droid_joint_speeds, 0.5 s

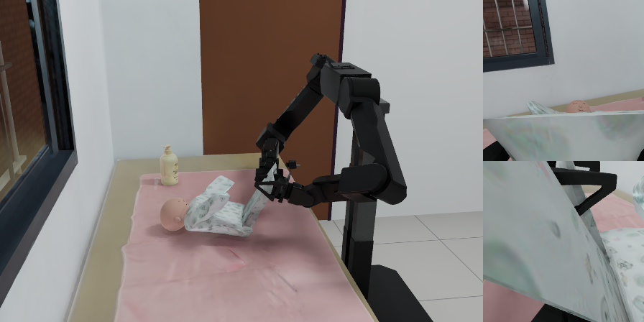R joints -33 16 77 -96 -36 8 15, 295 168 122, 14 95 -27, 99 -14 0, 0. L joints 4 -59 -59 117 49 48 43, 353 271 201, 94 -18 28, -15 -98 -11, 69. Camera 583 1779 832, -11 -93 -34, -99 11 0

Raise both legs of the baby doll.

[0.00, 0.00, 0.00, 0.00, 0.00, 0.00, 0.00, 1.00, -0.01, 0.01, 0.01, -0.02, 0.00, -0.01, 0.03, 0.10]
